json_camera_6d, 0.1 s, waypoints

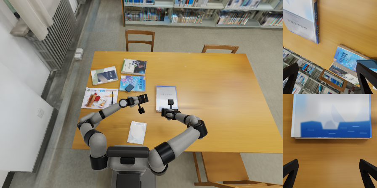R 232 154 1287, 0 1 100, 100 3 0, 89. L 9 46 1263, 35 -2 94, -90 27 34, 88. Camera 1287, 2 -52 -85
{"right": {"position": [0.232, 0.154, 1.287], "rotation": [0.033, -0.999, 0.010, 0.999, 0.033, 0.001], "gripper": 0.089}, "left": {"position": [0.009, 0.046, 1.263], "rotation": [0.263, 0.962, -0.080, -0.899, 0.274, 0.343], "gripper": 0.088}}

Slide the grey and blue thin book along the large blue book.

{"right": {"position": [0.233, 0.154, 1.281], "rotation": [0.035, -0.999, 0.012, 0.999, 0.035, -0.002], "gripper": 0.090}, "left": {"position": [0.009, 0.046, 1.264], "rotation": [0.259, 0.963, -0.079, -0.902, 0.271, 0.335], "gripper": 0.090}}
